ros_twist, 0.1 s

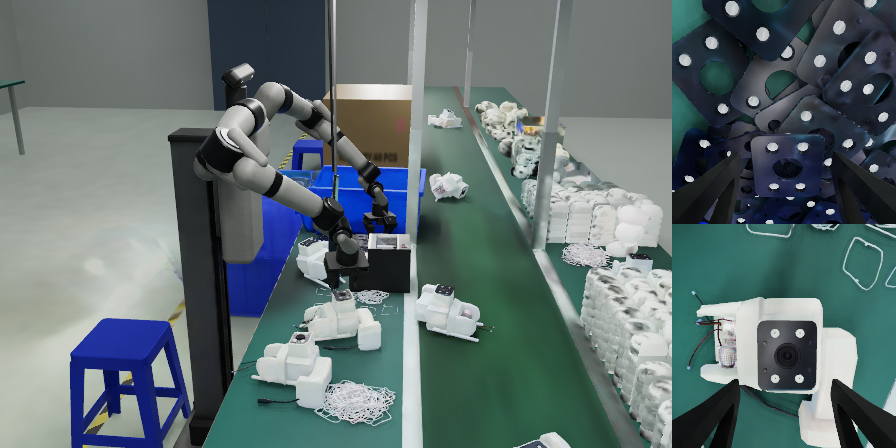R 308 -244 148, -12 30 -95, 95 32 -1, 58. L 378 382 36, -3 -3 -100, -90 -42 4, 56. Camera 440 -1755 870, -9 93 -34, 99 10 0

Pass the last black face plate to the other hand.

right_twist: {linear: {x: 0.000, y: 0.000, z: 0.000}, angular: {x: 0.00, y: 0.00, z: 0.00}}
right_gripper: {position: 0.059}
left_twist: {linear: {x: -0.006, y: -0.006, z: -0.021}, angular: {x: 0.00, y: 0.00, z: 0.00}}
left_gripper: {position: 0.055}
